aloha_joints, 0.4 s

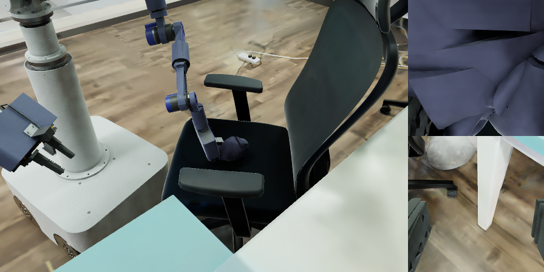R joints 9 26 3 -138 17 55 63, 374 -299 875, 63 34 -70, 48 -88 1, 41. L joints 24 96 -37 -54 1 75 -106, 397 227 504, 14 20 -97, 80 -59 0, 30. Camera 906 -510 1353, -46 62 -64, 80 60 0
[0.416, 1.676, -0.641, -0.948, 0.018, 1.316, -1.848, 0.36, 0.159, 0.454, 0.054, -2.401, 0.298, 0.958, 1.094, 0.49]

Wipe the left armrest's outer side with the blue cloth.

[0.414, 1.682, -0.637, -0.923, 0.018, 1.296, -1.852, 0.84, 0.159, 0.454, 0.054, -2.401, 0.298, 0.958, 1.094, 0.50]
